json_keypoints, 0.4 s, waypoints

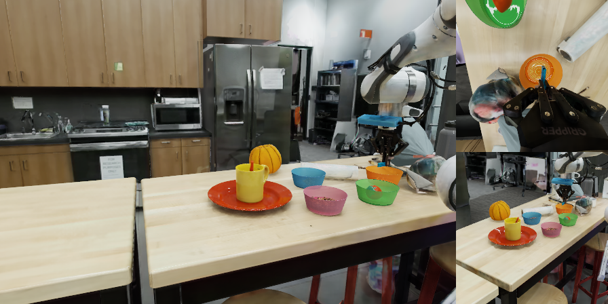R 393 -394 77, 0 0 -100, 99 -17 0, 8. Camera -53 635 337, 79 -57 -22, -59 -81 -1
{"arm": {"points": [393.8, -394.1, 196.8, 379.6, -391.3, 76.9, 407.2, -395.9, 76.8]}}

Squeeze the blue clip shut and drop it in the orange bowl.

{"arm": {"points": [392.2, -393.4, 184.6, 382.1, -391.5, 64.6, 401.8, -394.9, 64.5]}}
